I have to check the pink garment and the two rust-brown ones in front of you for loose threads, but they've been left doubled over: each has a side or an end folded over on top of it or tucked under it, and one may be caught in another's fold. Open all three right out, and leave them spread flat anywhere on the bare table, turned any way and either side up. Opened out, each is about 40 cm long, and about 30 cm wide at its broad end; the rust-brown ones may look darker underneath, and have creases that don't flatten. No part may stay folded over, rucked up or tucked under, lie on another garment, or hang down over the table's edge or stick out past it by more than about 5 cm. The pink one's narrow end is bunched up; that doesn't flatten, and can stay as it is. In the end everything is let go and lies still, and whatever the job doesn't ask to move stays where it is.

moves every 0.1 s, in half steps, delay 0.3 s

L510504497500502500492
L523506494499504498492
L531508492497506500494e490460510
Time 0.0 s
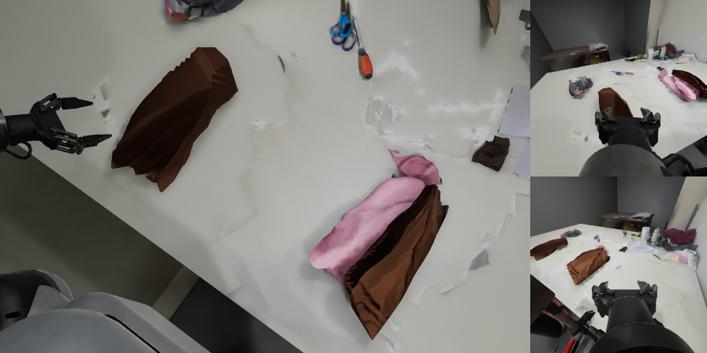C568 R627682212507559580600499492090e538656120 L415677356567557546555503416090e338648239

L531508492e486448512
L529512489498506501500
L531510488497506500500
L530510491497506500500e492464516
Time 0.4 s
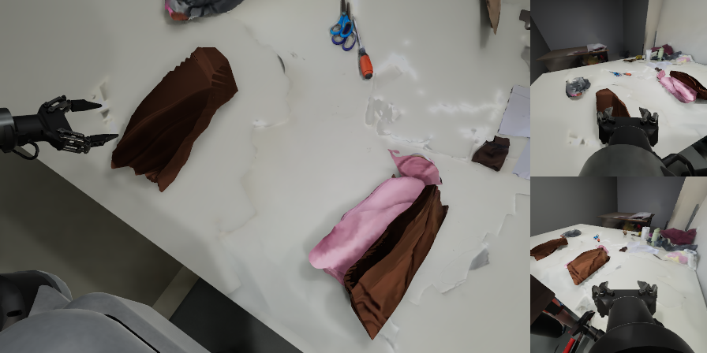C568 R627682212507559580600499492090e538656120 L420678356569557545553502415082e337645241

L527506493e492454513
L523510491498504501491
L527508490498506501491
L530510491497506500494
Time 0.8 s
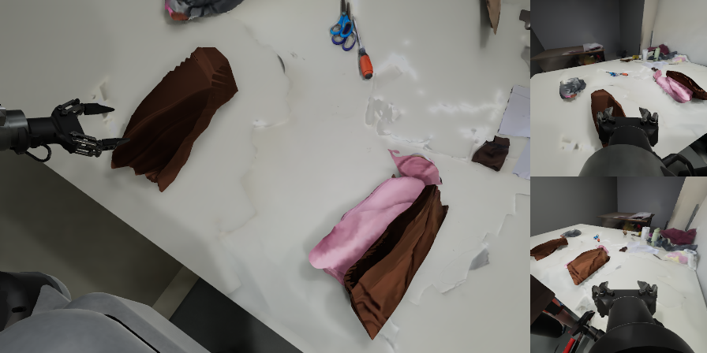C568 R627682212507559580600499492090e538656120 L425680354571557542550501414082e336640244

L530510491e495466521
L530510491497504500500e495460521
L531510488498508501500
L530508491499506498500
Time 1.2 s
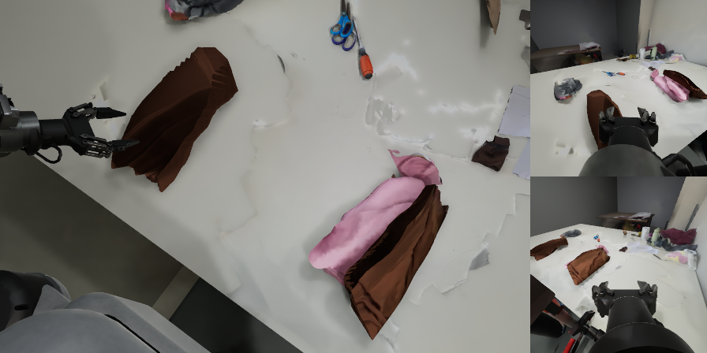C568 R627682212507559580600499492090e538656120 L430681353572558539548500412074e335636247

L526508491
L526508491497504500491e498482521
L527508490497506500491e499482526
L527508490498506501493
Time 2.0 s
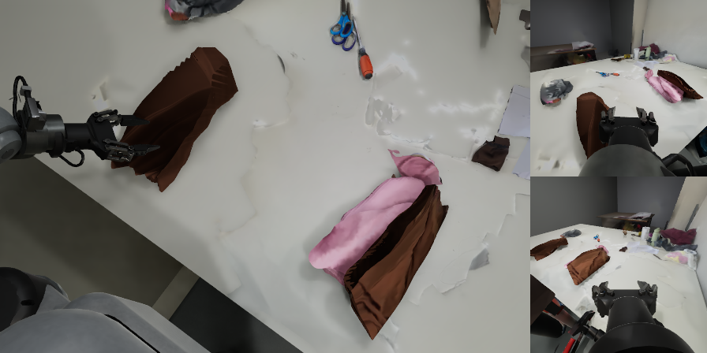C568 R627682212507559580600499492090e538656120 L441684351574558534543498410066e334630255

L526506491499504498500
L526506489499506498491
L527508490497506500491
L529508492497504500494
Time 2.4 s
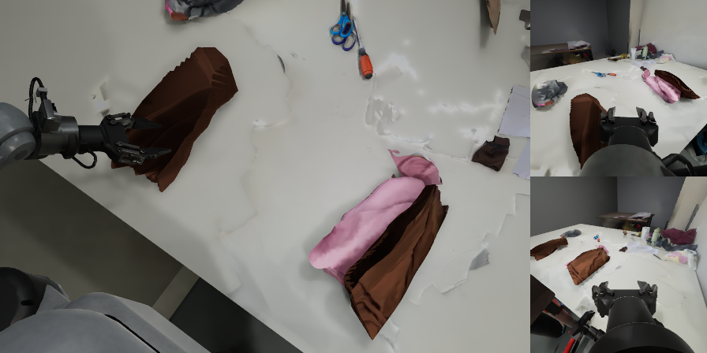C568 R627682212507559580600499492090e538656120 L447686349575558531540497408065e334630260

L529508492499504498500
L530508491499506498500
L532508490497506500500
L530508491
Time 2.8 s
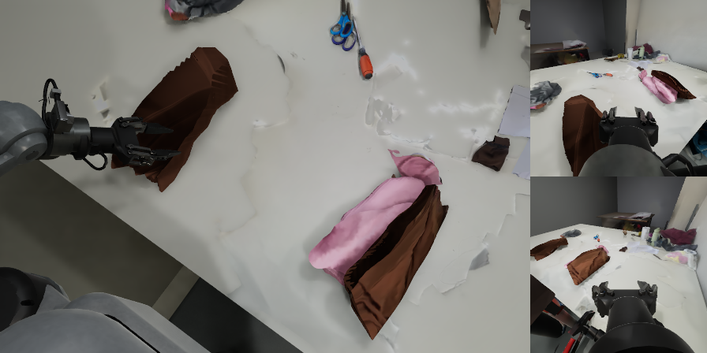C568 R627682212507559580600499492090e538656120 L452688348577558528537495407057e334630265

L524508493497504500500
L525506490497506500491
L525508494499506498491
L527508493499504498494
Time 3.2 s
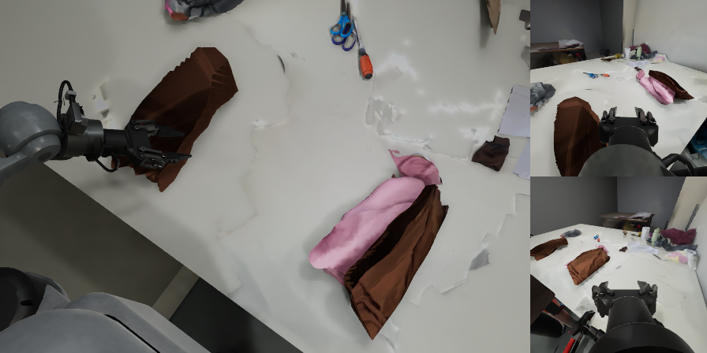C568 R627682212507559580600499492090e538656120 L458689346578558525534494406057e335631271

L527510493497504500500
L529508492
L527508493498504501500
L529508492497506500500
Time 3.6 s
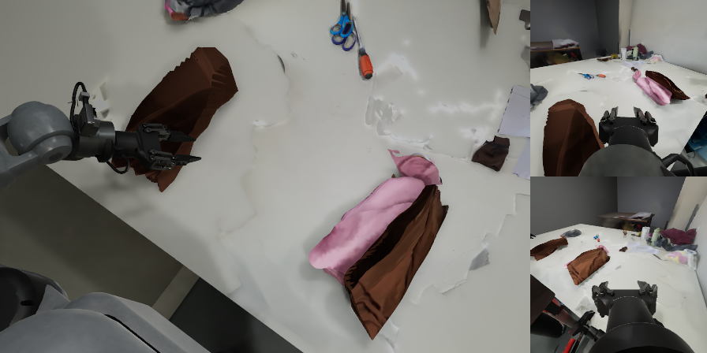C568 R627682212507559580600499492090e538656120 L463691345579557521531493405049e336631276

L524508493
L522508497500504500491
L525508494500504500491
L527508493499504498494
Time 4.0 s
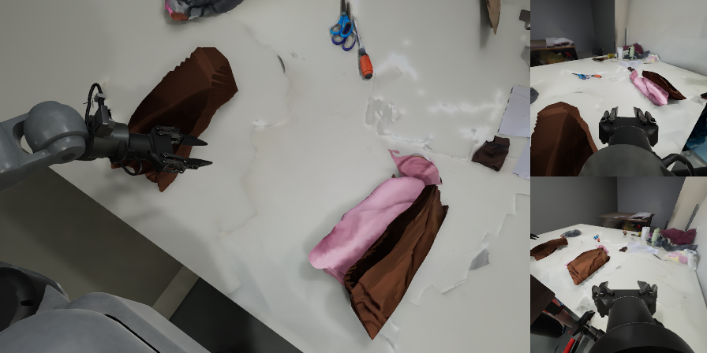C568 R627682212507559580600499492090e538656120 L469692343580558518527491404049e337631283

L527510493497504500500
L525512494497504500500
L525512494497504500500
L525512494497504500500
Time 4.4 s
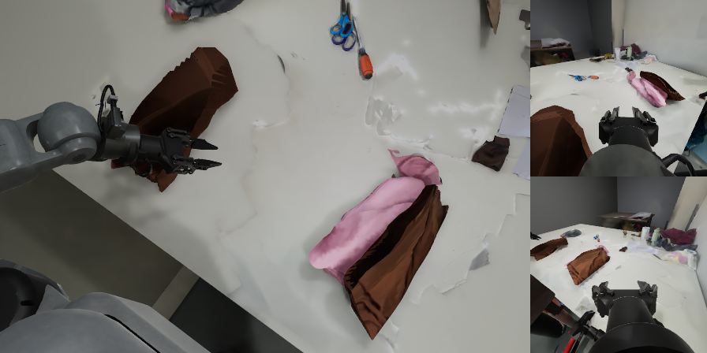C568 R627682212507559580600499492090e538656120 L474693342581557515525491403041e339631288

L521508495
L521508495498504501491
L525510494497506500491
L528512495497504500494
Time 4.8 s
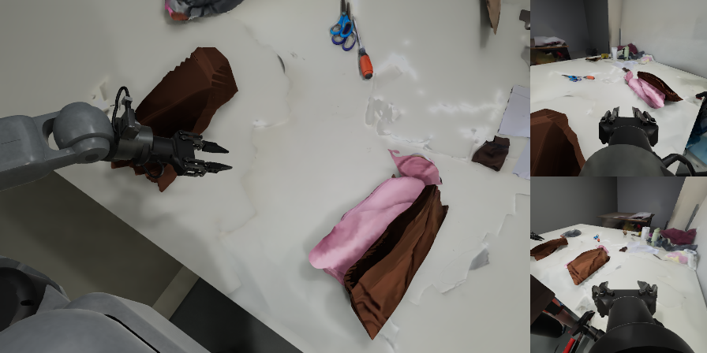C568 R627682212507559580600499492090e538656120 L480695341581557512522489403041e342631295

L525512494498504501500
L527510493
L527510496497504500500
L524510493
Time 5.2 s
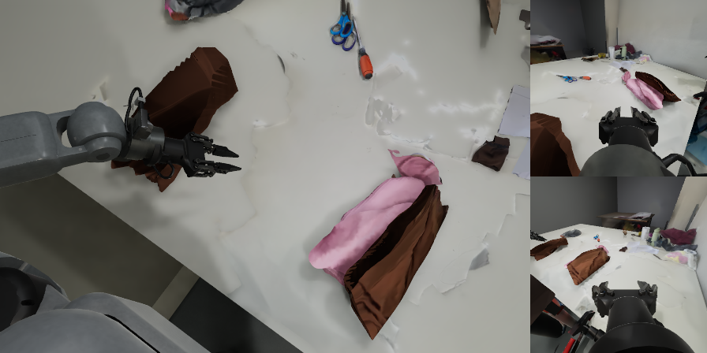C568 R627682212507559580600499492090e538656120 L485696340582557509518488402033e345631301

L519510496499504498500
L523510494499504498491
L524512495498504501491
L527510493498504501494
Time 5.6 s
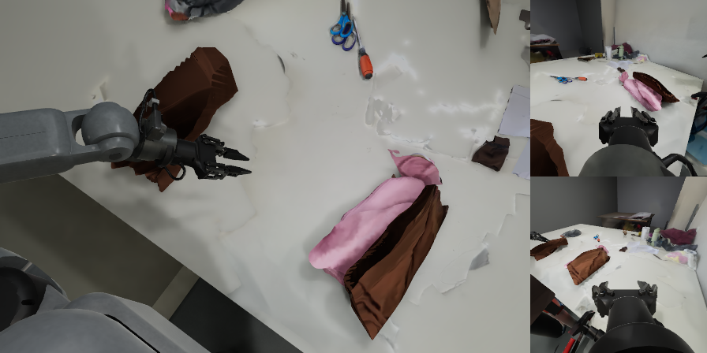C568 R627682212507559580600499492090e538656120 L490698338582556506516487402033e349631307

L527510496497504500500
L525512494497504500500
L525512494498504501500
L527510493498504501500
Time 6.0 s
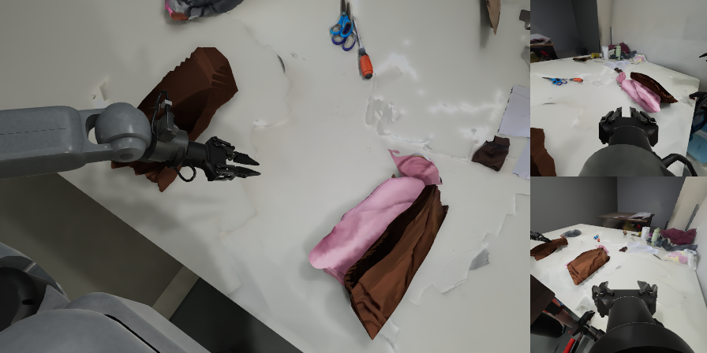C568 R627682212507559580600499492090e538656120 L496699337583556503512486402025e353631312

L522510497497504500500
L522510497499504498491
L524510495497504500491
L525510494498504501493
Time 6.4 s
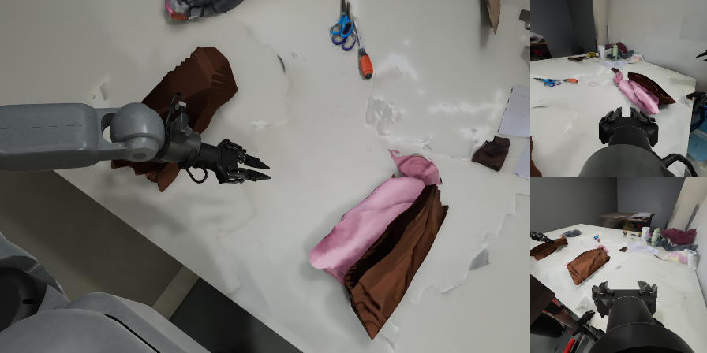C568 R627682212507559580600499492090e538656120 L501701336583556499509485402025e358632318

L527512496498504501500e530490528
L525510494497504500500e530490528
L525510497500504500500
L526510499500504500500
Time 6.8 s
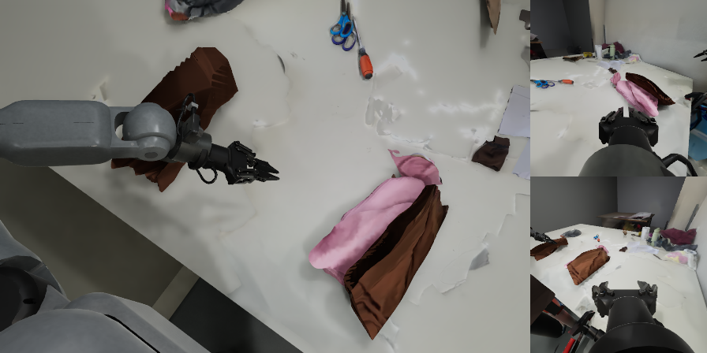C568 R627682212507559580600499492090e538656120 L506702334583556496506484402017e362632322

L524508495
L522510497497504500493
L525510494497504500493
L526510499499504498495
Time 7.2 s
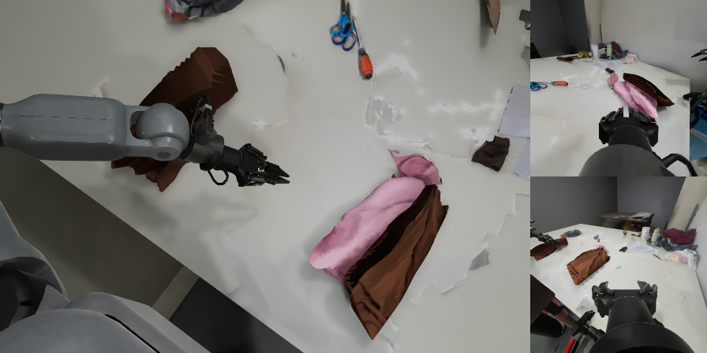C568 R627682212507559580600499492090e538656120 L512704333583555493503483401016e368631327

L527508496
L527510496498504501500
L528508495497504500500
L528508498499504498500
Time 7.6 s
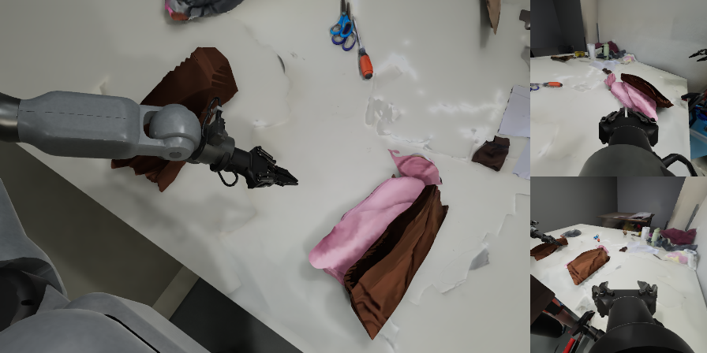C568 R627682212507559580600499492090e538656120 L517706332583554490500482402009e373632331

L522508497e530492518
L522506497498504501491e529490516
L519508499498504501491
L517506500
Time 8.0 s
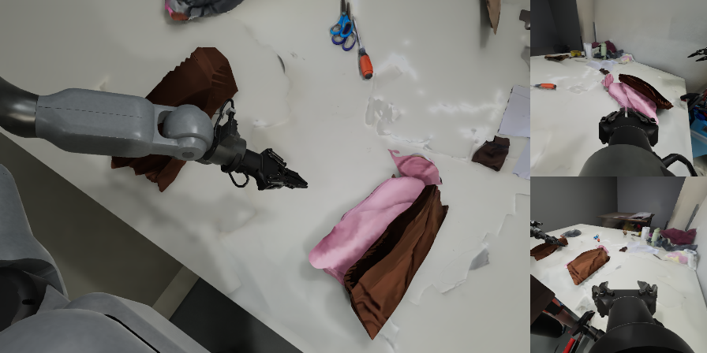C568 R627682212507559580600499492090e538656120 L522707330583554487497480402009e379632334

L516506498500502500500
L515504497
L514504500499502498500
L513504498
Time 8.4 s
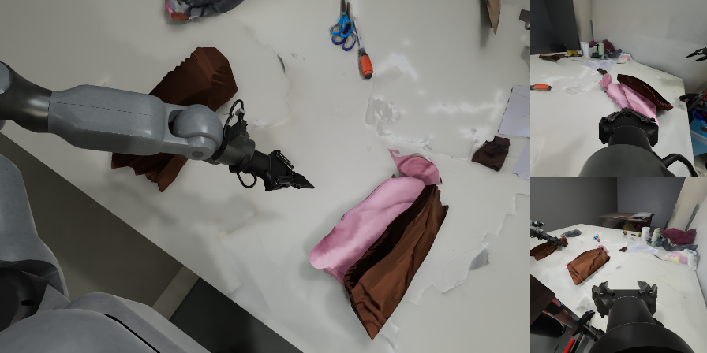C568 R627682212507559580600499492090e538656120 L526708330583554484495480402000e384632337

L512506499e519492509
L512504499500502500500e517490507
L508504501
L508504501
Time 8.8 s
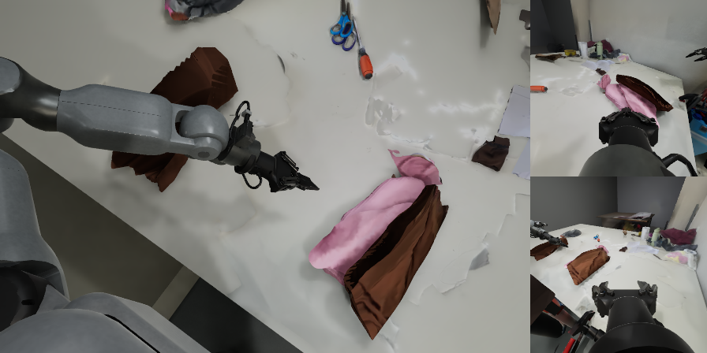C568 R627682212507559580600499492090e538656120 L529709329583553483493479402000e387632338

L509504499500502500500
L509504499
L510504500
L509502499497502500500
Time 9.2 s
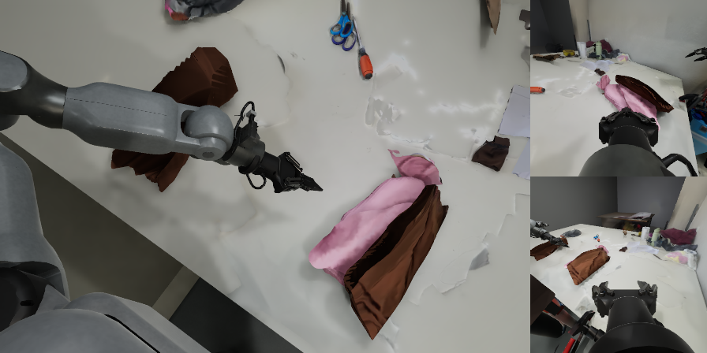C568 R627682212507559580600499492090e538656120 L531709328583553482492479402000e390631339

L509502499
L511504502
L512504499
L507502500e511492505
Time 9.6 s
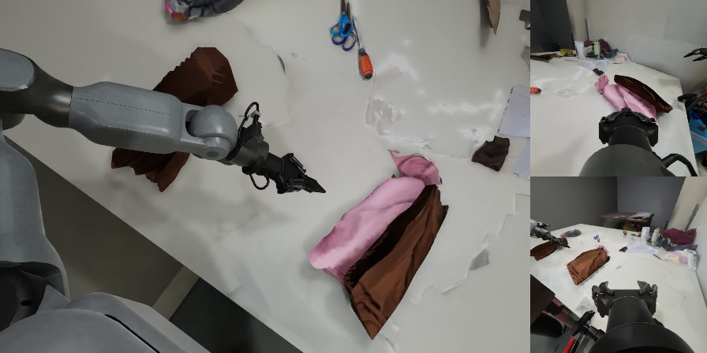C568 R627682212507559580600499492090e538656120 L533710328582553480491478403000e392631340

Le507490503
hold
hold
hold
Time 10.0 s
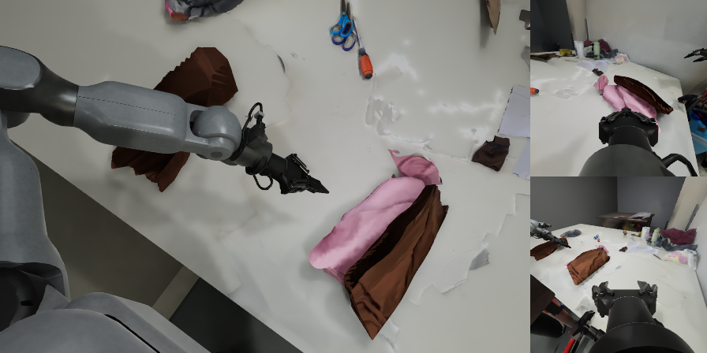C568 R627682212507559580600499492090e538656120 L534710328582553480491478403000e394631341

L509502496
L518504487
L523506481
L522506479
L523506481
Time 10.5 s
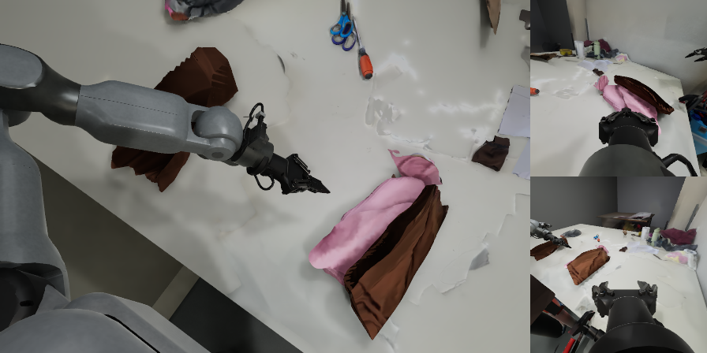C568 R627682212507559580600499492090e538656120 L535711327582553480491478403000e395631341

L518506484
L520504483
L521506485
L523504481e532494507
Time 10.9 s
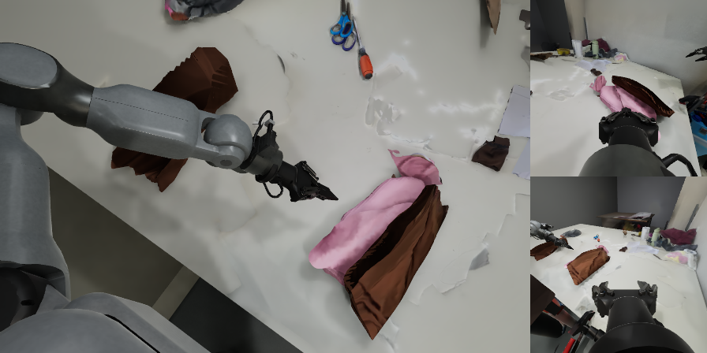C568 R627682212507559580600499492090e538656120 L540712324582553480491478403000e400632343

L522506482e532494507
L522508482
L518506487
L518506484
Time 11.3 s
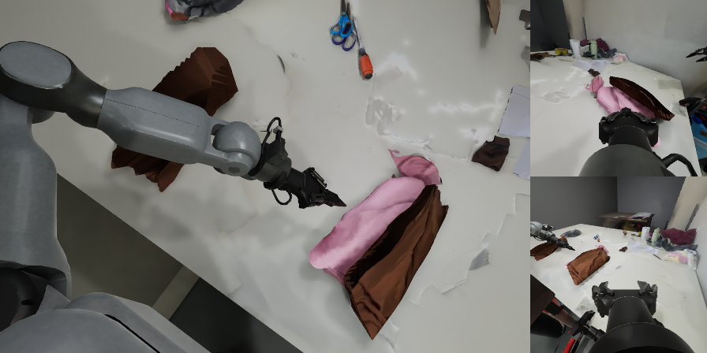C568 R627682212507559580600499492090e538656120 L544713320583553480491478403000e405632344

L521506485
L523506481
L523506481e532496504
L523504481e534494503
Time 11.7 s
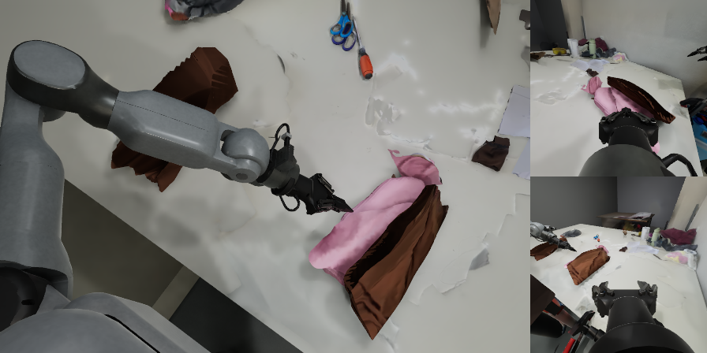C568 R627682212507559580600499492090e538656120 L548714317582553480491478403000e410632345

L517506486
L518506487
L521508485
L523506481
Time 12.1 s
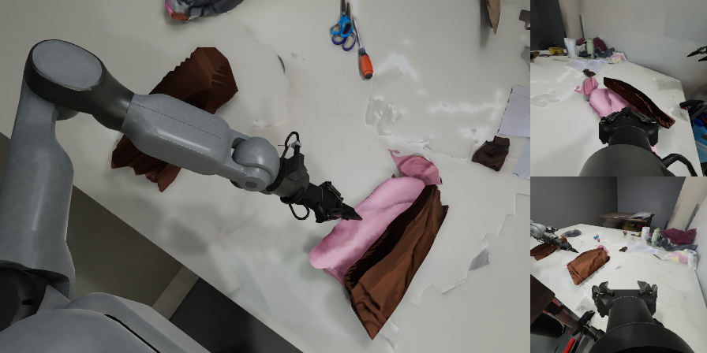C568 R627682212507559580600499492090e538656120 L553715313582553480491478403000e416632345

L523504484
L523504484e534494500
L520506486e532490500
L517506486
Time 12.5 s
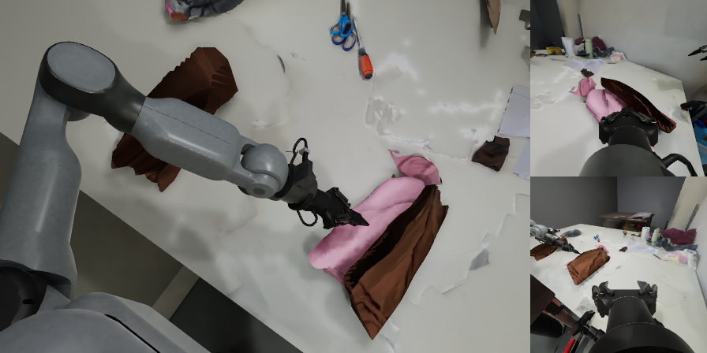C568 R627682212507559580600499492090e538656120 L557716310582553480491478403000e421633345

L520506486
L523506481
L523506481
L523504481
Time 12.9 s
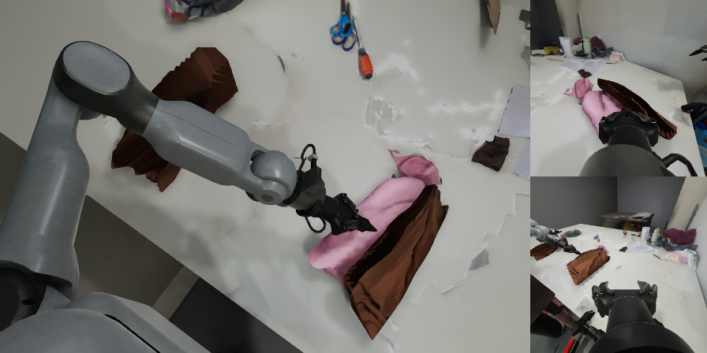C568 R627682212507559580600499492090e538656120 L561717307582553480491478403000e427633345

L517506486e529492496
L518504484e531488495
L518502484
L521498481
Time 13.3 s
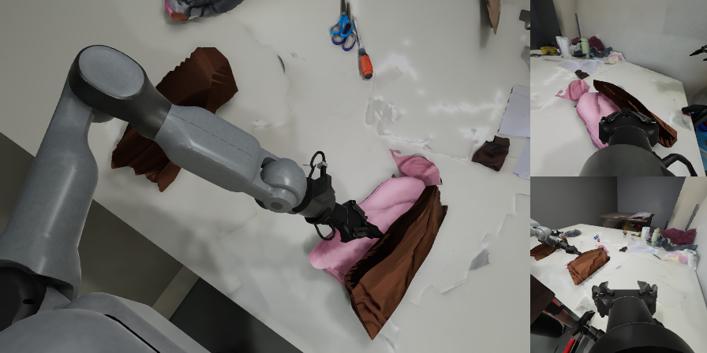C568 R627682212507559580600499492090e538656120 L566718303583553480491478403000e432634345

L522498479
L524498478
L512504486
L511506487e522492497
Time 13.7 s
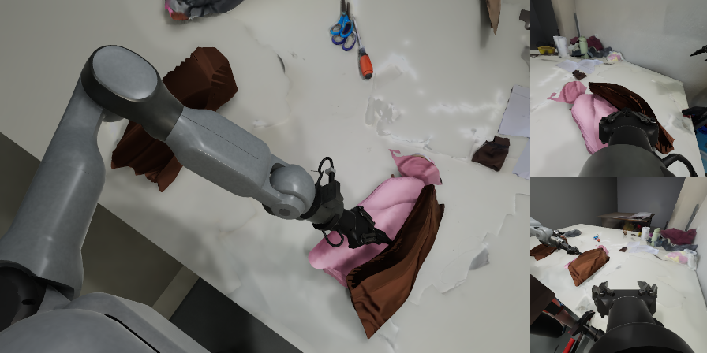C568 R627682212507559580600499492090e538656120 L570718300583553480491478403000e437633344

L514508485e527490493
L516506481
L514508482
L516506481
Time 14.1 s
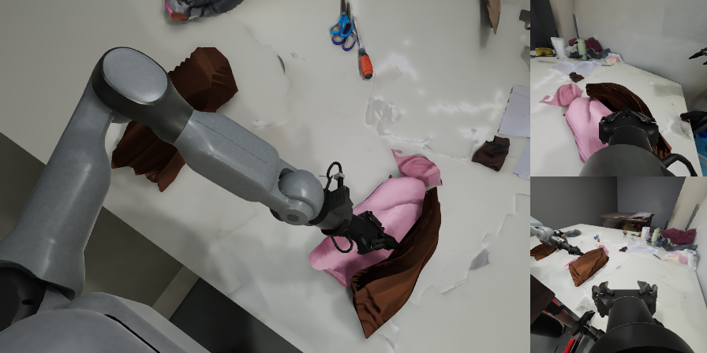C568 R627682212507559580600499492090e538656120 L574716297583552480491478403000e442632343

L517508478500504500500
L515510477
L515512477498506501500
L514512475498506501500
